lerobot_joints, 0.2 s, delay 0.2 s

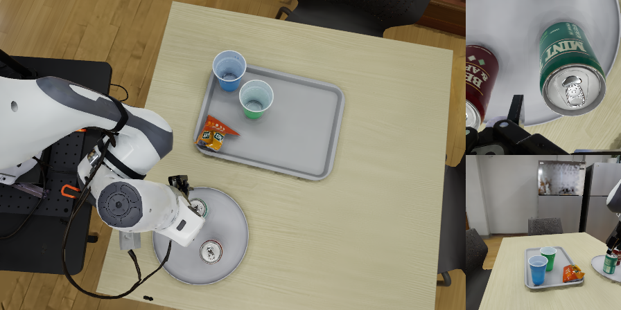R joints -10 15 -2 -146 31 170 -55, 478 -121 134, 20 5 -98, -20 98 1, 86. Camera 575 -156 985, -1 20 -98, 100 7 1
{"j1.pos": -10.1, "j2.pos": 14.8, "j3.pos": -1.6, "j4.pos": -145.7, "j5.pos": 31.0, "j6.pos": 170.4, "j7.pos": -54.7, "grip.pos": 100}

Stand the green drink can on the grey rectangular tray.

{"j1.pos": -16.1, "j2.pos": 24.2, "j3.pos": 5.2, "j4.pos": -141.9, "j5.pos": 36.3, "j6.pos": 176.4, "j7.pos": -60.6, "grip.pos": 100}
